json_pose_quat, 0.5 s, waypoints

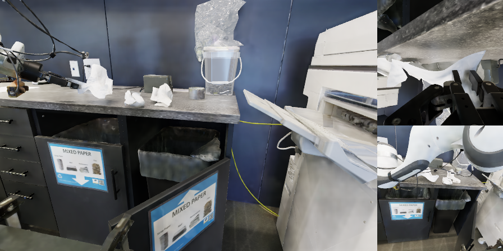R 664 387 71, 61 -67 -42, 74 67 1, 19. Camera 13 -235 162, 93 20 -31, 22 -98 2
{"arm": {"position": [0.664, 0.387, 0.071], "rotation": [0.494, 0.345, 0.768, -0.215], "gripper": 0.019}}

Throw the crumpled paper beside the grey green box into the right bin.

{"arm": {"position": [0.660, 0.384, 0.072], "rotation": [0.488, 0.348, 0.769, -0.223], "gripper": 0.000}}
